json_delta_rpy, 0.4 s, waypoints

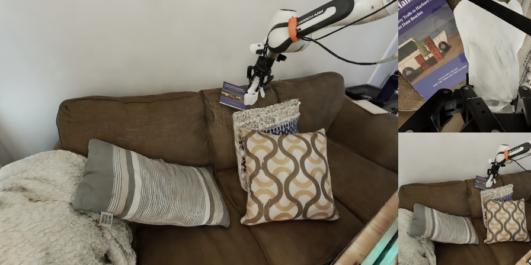R 766 -48 624, 20 3 -98, -93 -29 -20, 41. Camera 144 674 947, 69 -45 -57, -51 -86 5

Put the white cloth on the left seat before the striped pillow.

{"arm": {"position": {"x": -21.1, "y": 22.7, "z": 55.9}, "rotation": {"roll": 0.8, "pitch": 0.0, "yaw": 9.7}, "grip": 0.03}}
